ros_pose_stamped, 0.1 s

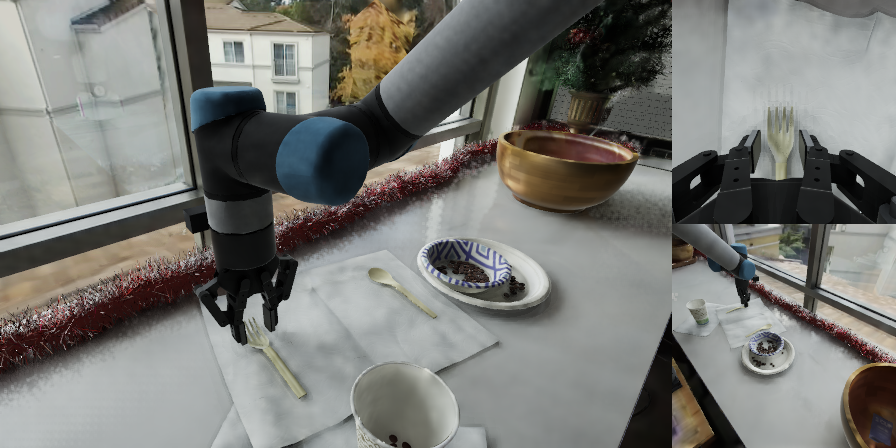R 527 209 30, -6 0 -100, -12 -99 0, 34. Camera 175 415 393, 62 -63 -46, -70 -71 3
pose: {position: {x: 0.5274, y: 0.2086, z: 0.0302}, orientation: {x: 0.998, y: -0.062, z: -0.030, w: 0.001}}
gripper: {position: 0.0344}

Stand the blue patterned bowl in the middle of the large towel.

pose: {position: {x: 0.5196, y: 0.1778, z: 0.0794}, orientation: {x: 0.998, y: -0.056, z: -0.026, w: -0.026}}
gripper: {position: 0.0214}
